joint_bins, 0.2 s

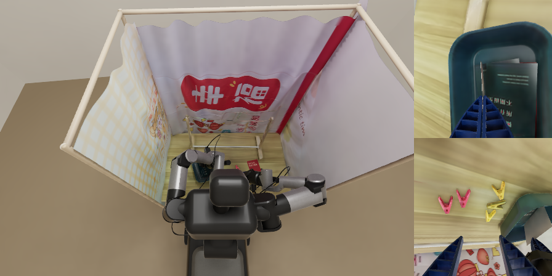R joints -47 -90 81 -138 157 -30 -20, 288 -171 152, 36 41 -84, -46 86 22, 45. L joints -97 20 -111 -84 76 77 -14, 391 101 106, 28 43 -86, 26 -90 -36, 1. Camera -108 45 1456, 47 1 -88, -1 -100 -2

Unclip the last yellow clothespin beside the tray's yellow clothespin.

128 128 128 128 128 128 128 115 127 128 128 127 129 128 127 0
